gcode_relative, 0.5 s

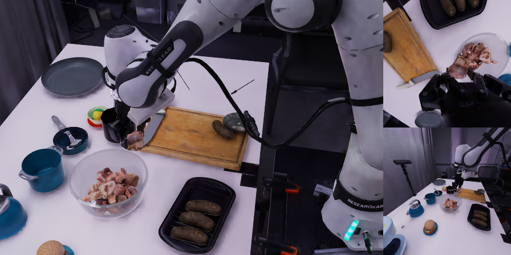R 597 -108 161, 1 0 -100, 49 87 0, 59. Camera 260 712 970, 15 -74 -66, -98 -20 0

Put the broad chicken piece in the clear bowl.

G91 G1 X48.0 Y53.6 Z-13.3 A0.3 B-0.3 C-0.1 S20.6
